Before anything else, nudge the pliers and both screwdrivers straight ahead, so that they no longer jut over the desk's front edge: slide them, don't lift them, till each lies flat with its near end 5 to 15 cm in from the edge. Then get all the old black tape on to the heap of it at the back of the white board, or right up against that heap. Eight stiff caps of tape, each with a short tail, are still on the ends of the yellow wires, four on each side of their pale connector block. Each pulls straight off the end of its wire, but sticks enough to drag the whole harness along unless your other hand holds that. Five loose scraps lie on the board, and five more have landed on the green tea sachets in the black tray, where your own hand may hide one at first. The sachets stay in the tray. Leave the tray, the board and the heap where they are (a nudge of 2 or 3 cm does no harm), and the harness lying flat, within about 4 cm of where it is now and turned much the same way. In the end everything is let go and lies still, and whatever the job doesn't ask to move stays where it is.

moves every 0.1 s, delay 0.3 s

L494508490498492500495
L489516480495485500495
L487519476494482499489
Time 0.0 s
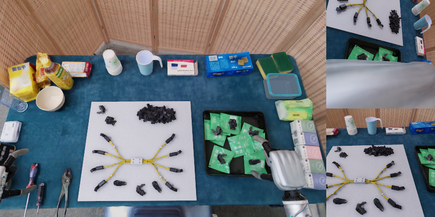C569 R574661272442571540499450587100e612594198 L396659263545577546487455588103e373587192

L487518478494481499489
L488517479494481498489
L489517480494481498489
L489516482495481498489
L490516482495480497489
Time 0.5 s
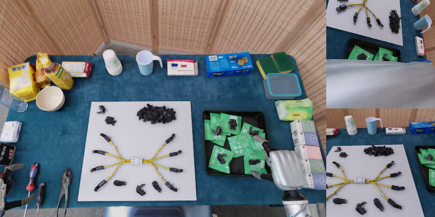C569 R574661272442571540499450587100e612594198 L390667253531582549464463586087e374594184

L489516482495480497489
L489516483495481497489
L489516483495481497489
L490516483495481496489
L490517482495481496489
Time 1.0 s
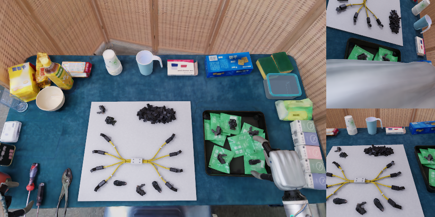C569 R574661272442571540499450587100e612594198 L385676244517586548436473572063e378606177

L490517482496481496489
L490517482496481496489
L490518482496481495489
L490519482496481495492e517520490
L489519481496481495500e518519489
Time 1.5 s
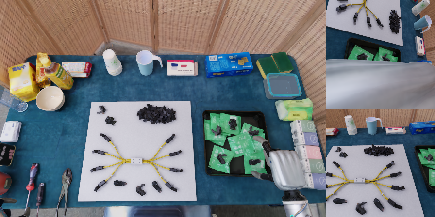C569 R574661272442571540499450587100e612594198 L380684235507589544414483548038e383618174

L489519483498481495500
L491518484498484496500
L493514487498488496500
L494511490498491497500
L495509492499493498500e510506493
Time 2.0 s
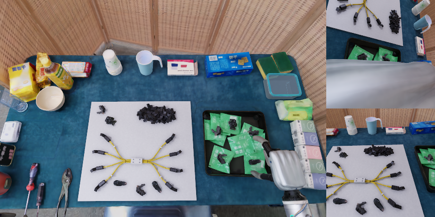C569 R574661272442571540499450587100e612594198 L374694226501592540402493518027e391627171

L496508493499494498500e510506492
L496506495500495499500
L497505496500496499500
L498505496500497499500
L498505496500497499500
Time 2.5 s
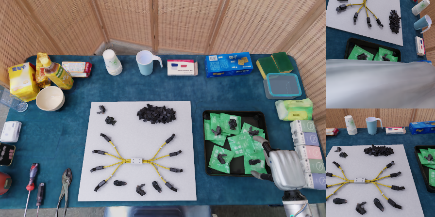C569 R574661272442571540499450587100e612594198 L372699221499593538400498504027e394630169

L498505496500496498500
L498504496500497499500
L499502498
hold
hold
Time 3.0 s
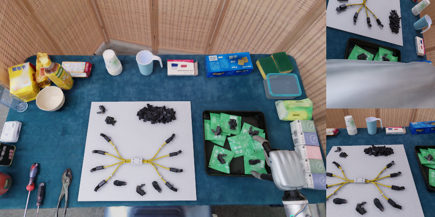C569 R574661272442571540499450587100e612594198 L371701219499593538400500498027e395631168

hold
L499508500
L499515500
L501515501
L501512502
L501508502500500500495
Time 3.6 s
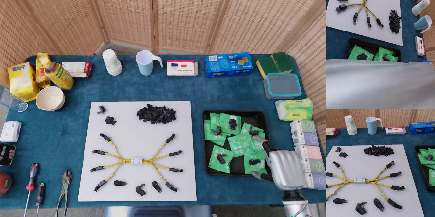C569 R574661272442571540499450587100e612594198 L370704218498593538400499497027e396632168

L501506502500500499495
L500503502500500499489
L500501501500500500490
L500500501500500500493
L500500501500500500495
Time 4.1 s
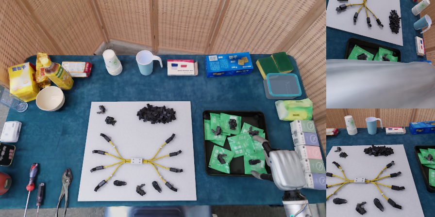C569 R574661272442571540499450587100e612594198 L370708219499593537400500497018e397634169

L500500502498500500500
L500500504497500500500
L500500514
L500500524
L500500532
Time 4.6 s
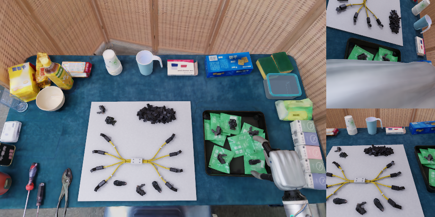C569 R574661272442571540499450587100e612594198 L370709220499593536400500497003e397634171

L500500533e496508534
L501500534e496507536
L501500534
L500500534
L500499535
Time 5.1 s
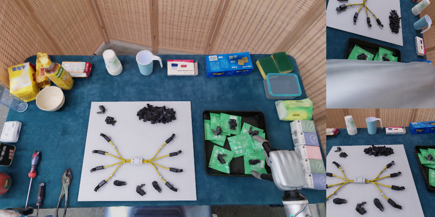C569 R574661272442571540499450587100e612594198 L370709233499594535400500497003e396638183

L501499535
L502500534
L502500521e498496524
L501500516e497494520
L499500516
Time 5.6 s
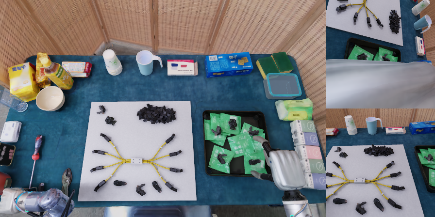C569 R574661272442571540499450587100e612594198 L370709250499594535400500497003e397641198

L501499513499500500518
L502500506500501500518
L500497499500500500509
L500494498
L500490499e492493504
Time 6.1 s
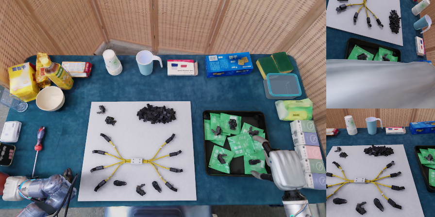C569 R574661272442571540499450587100e612594198 L370709258499594535400500497008e397639207

L500488499e491491505
L501483500
L501480500
L500487500
L500496500
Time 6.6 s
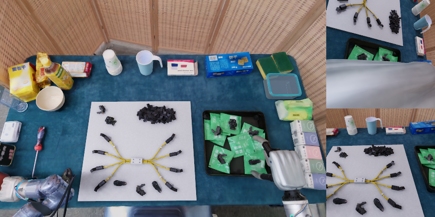C569 R574661272442571540499450587100e612594198 L370705258499594535400500497012e395637208

hold
hold
L506499486500501499500
L511498472500501497500
L511500463500501497506
L511500466500501497506
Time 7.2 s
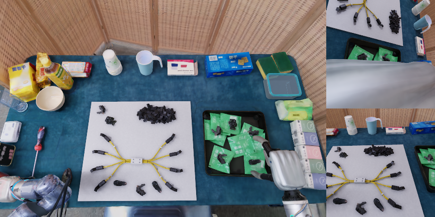C569 R574661272442571540499450587100e612594198 L371700257499593536400500497012e393636207

L507501478500501498505
L506501481500500499500
L508502479501501498500
L508503477
L504501487
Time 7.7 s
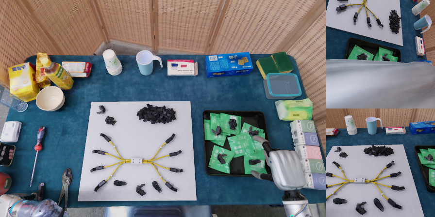C569 R574661272442571540499450587100e612594198 L376700243505593536400505499015e391636195

L503501490500501499500e504501485
L504502490e505501483
L505503489500500498500
L505502492
L503501493
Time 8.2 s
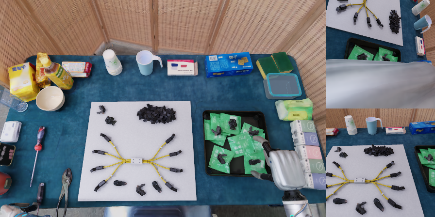C569 R574661272442571540499450587100e612594198 L379701234507593537400507500015e392635187

L502501494
L502501494
L502501494500500499500e505501488
L502501495e506501487
L502501498
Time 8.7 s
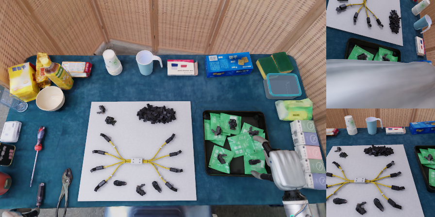C569 R574661272442571540499450587100e612594198 L381702230508593537400509500015e393635183

hold
hold
hold
hold
L500507500501501500500
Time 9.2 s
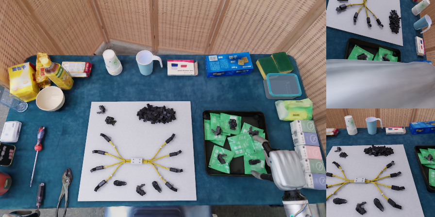C569 R574661272442571540499450587100e612594198 L381703229509593537400510500015e395636179

L500514500
L500515499
L500512500
L500509500500501500495
L501506501500501500495
L501503501500500500492
L500502500500500500493
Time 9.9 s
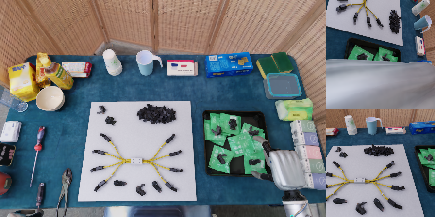C569 R574661272442571540499450587100e612594198 L381708229510592538400510502016e396637179

L500501501500500500495
L499500500
L499498501496500500500
L499496503492500500500
L500497512495499500500
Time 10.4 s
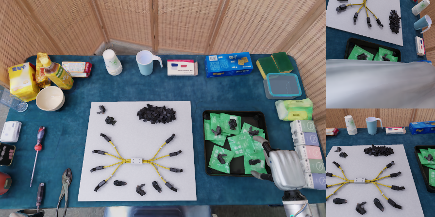C569 R574661272442571540499450587100e612594198 L382710229510592537401510502002e396637179

L501500519
L501500525
L500500527
L500500529
L500500528
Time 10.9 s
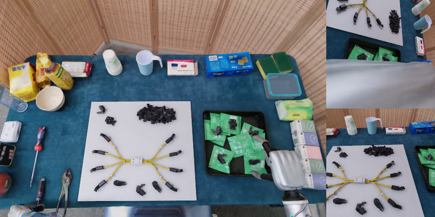C569 R574661272442571540499450587100e612594198 L381709235510595531400510501002e396639187

L501500529e499498531
L501500529e498496532
L500499529
L500499528
L501500524
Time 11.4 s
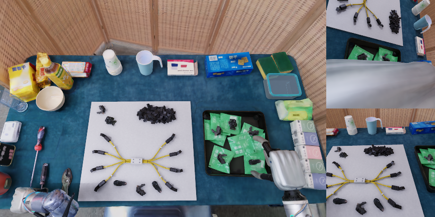C569 R574661272442571540499450587100e612594198 L381709249510595531400510501002e397641200

L501500519
L501502510499500499516
L501502503499500500516e497495508
L500499499500500500509e494494505
L498495498
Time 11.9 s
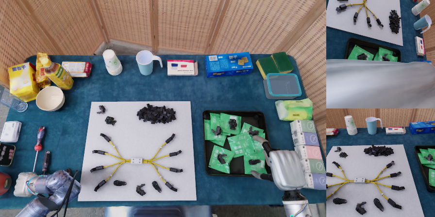C569 R574661272442571540499450587100e612594198 L381709261510595531400510501003e398640211

L498491498
L499488499
L499483500
L499480500
L499487500
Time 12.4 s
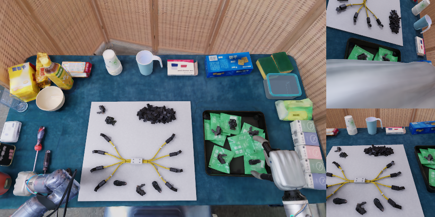C569 R574661272442571540499450587100e612594198 L381707261510595531401510501010e397638213

L500496500
hold
hold
hold
hold
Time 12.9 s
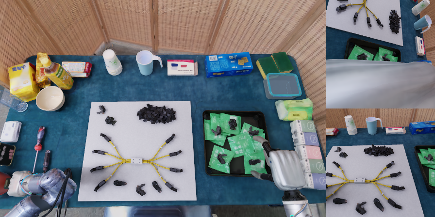C569 R574661272442571540499450587100e612594198 L381701261510595531401510501010e394636213

L502499496498508500507
L505498492497516501507
L504499491497519501508
L504499492497519501506
L504499492497519502508
L505499492497519502506
L504499492497519502507
L504499493497519502506
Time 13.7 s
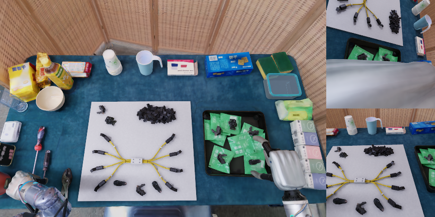C569 R574661272442571540499450587100e612594198 L384701257516596522405510529017e389631207

L504500493497519502508
L505500493497519502507
L504500492498520502507
L505499493498520503506
L504500493498519503507
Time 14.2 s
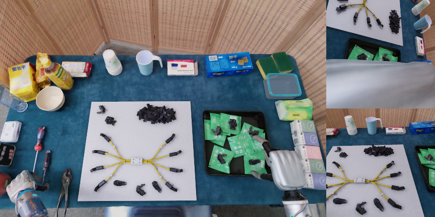C569 R574661272442571540499450587100e612594198 L386700254518598510420509559025e382623200

L506500494498519503506
L504500493498519503507
L506500493498520503506
L505500493499520503507
L504500493499519503506
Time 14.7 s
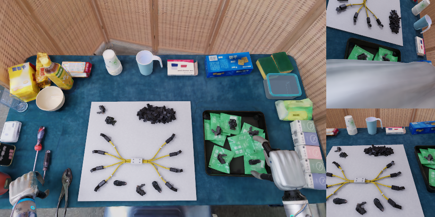C569 R574661272442571540499450587100e612594198 L388700250515599501441508581031e377614196

L503500492499519504507
L504501493499519504506
L504501492499520504507
L505500493500520503506
L504501492500520504507
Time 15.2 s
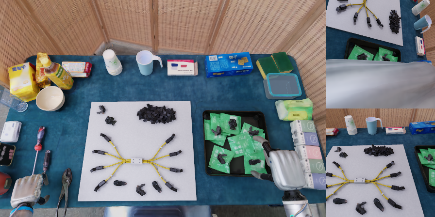C569 R574661272442571540499450587100e612594198 L391700247509599495472507596037e374604193

L504501492500520504506
L505501492500520504508
L504501492500520504507
L505501493501520504506
L504500493501520504505
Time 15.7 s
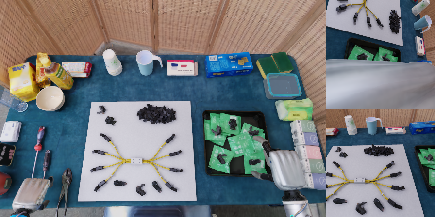C569 R574661272442571540499450587100e612594198 L393700244500600494510506599043e373596192

L505500493501520503500
L504501493502520504500
L505501493502520504500
L506500493502520503500
L505500493503520503500
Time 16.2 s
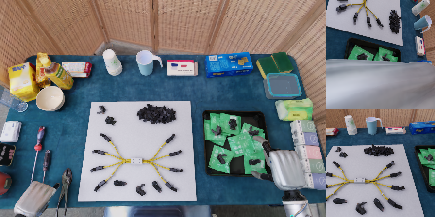C569 R574661272442571540499450587100e612594198 L395700240492600498543506590047e373593194

L504500493503520503500
L506501492503520502500
L507501493503520502500
L507501492503519501500
L507501492503519501500
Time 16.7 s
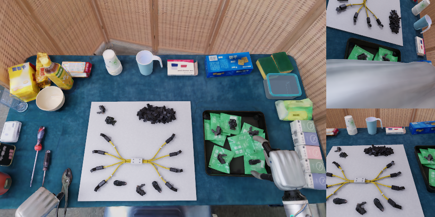C569 R574661272442571540499450587100e612594198 L397700237487599506571505570047e373594198

L506501491503520501500
L507501492503520501500
L507501492503518501500
L506502493502516500500
L504502494502512500500
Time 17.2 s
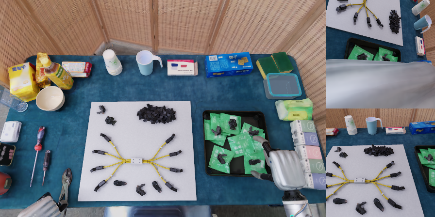C569 R574661272442571540499450587100e612594198 L400701233488598516591504542047e373597203

L504501495502511500500
L505501493502512500500
L505501494502512500500
L504501495501509500500
L502501498500504500500
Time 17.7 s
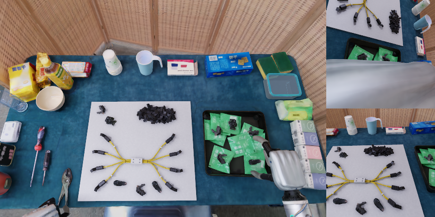C569 R574661272442571540499450587100e612594198 L402701231492597523598504518047e374601206

L500500498
L500500498
hold
hold
L499508499
